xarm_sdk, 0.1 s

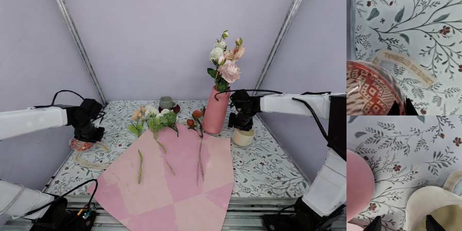R 403 -314 81, 39 -12 -91, -32 -95 -2, 52. L 305 403 93, 31 25 -92, 5 -97 -25, 7. Camera -91 8 579, 77 2 -64, 2 -100 -1
right.set_servo_cartesian([403.4, -314.0, 81.1, -179.0, -24.0, -18.9])
right.set_gripper_position(476)
left.set_servo_cartesian([305.1, 403.3, 92.5, -164.6, -18.4, -2.2])
left.set_gripper_position(67)

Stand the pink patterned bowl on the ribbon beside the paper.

right.set_servo_cartesian([395.9, -316.0, 70.8, -180.8, -22.5, -17.7])
right.set_gripper_position(484)
left.set_servo_cartesian([285.7, 390.7, 68.9, -167.2, -16.4, -0.7])
left.set_gripper_position(0)
